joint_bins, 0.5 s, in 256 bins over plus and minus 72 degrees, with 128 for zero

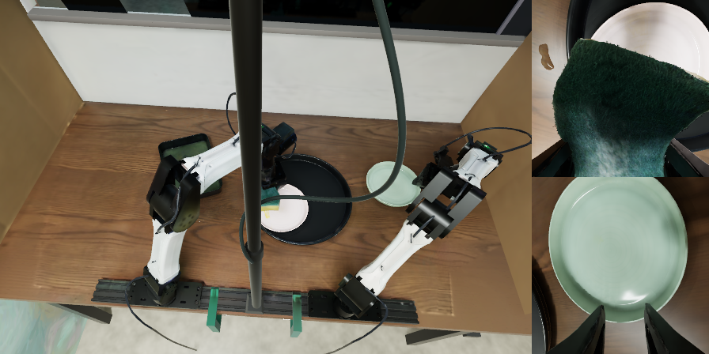R joints -44 128 111 -70 -26 -27, 374 -506 104, 33 29 -90, -19 -91 -36, 28. L joints -41 112 100 -73 4 -61, 289 -16 144, 1 -9 -100, 35 -93 9, 55. Camera -189 -23 923, 56 1 -83, 6 -100 2

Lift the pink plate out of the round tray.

153 96 83 142 130 130 75 128 128 128 128 128 128 40
